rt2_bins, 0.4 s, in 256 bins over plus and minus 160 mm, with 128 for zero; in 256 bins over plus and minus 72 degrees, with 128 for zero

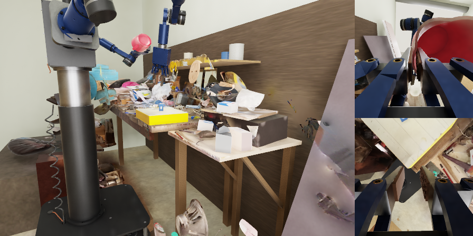R 356 -80 240, 1 30 -95, 68 -70 -21, 24. L 370 139 458, -3 -100 6, -99 3 12, 5. Camera -75 -1147 261, 44 88 -18, 89 -45 0

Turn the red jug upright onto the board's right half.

0 165 97 58 104 127 153 173 128 128 128 128 128 128 255
